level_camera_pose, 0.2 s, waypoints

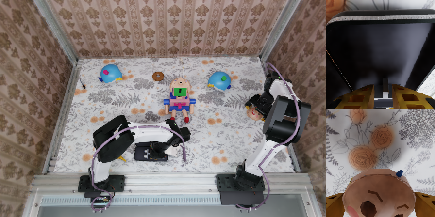R 435 899 474, 0 100 0, 67 0 -74, 70. L -72 932 289, -38 93 0, -3 -2 -100, 16. Camera 958, -2 87 49, 100 3 0
R609725369500600500567500426070 L482733322462593500497498400016

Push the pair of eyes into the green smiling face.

R609725369500600500567500426029 L481735322462592499497498400016
